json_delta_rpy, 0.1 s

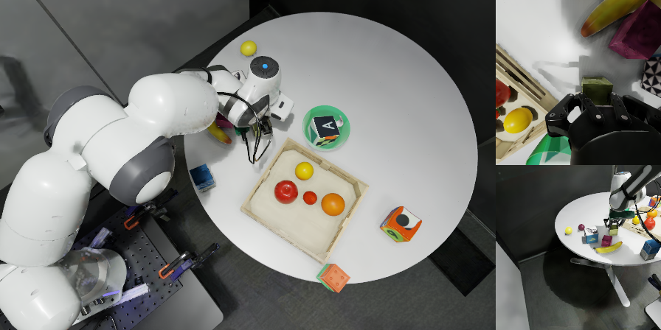R 660 83 29, 0 0 -100, 39 92 0, 45. Camera 340 -255 1063, 18 24 -95, 78 -63 -1

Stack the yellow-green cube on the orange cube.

{"arm": {"position": {"x": -0.3, "y": 0.2, "z": 0.8}, "rotation": {"roll": 0.0, "pitch": -0.1, "yaw": -0.1}, "grip": 0.05}}
